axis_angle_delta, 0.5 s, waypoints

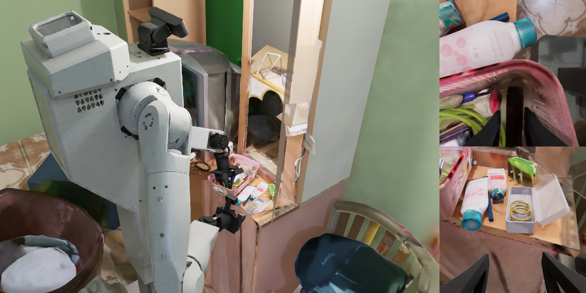R 319 -151 35, 89 23 -38, 25 -97 0, 50. L 386 6 30, -7 -39 -92, -100 -4 9, 22. Camera -426 -1042 1155, 49 67 -56, 81 -59 0

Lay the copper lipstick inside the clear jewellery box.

right position: 0.0 0.0 0.0; gripper: 5.0
left position: -0.3 0.0 -0.7; rotation: 0.90 0.37 -0.22 0.5; gripper: 0.8
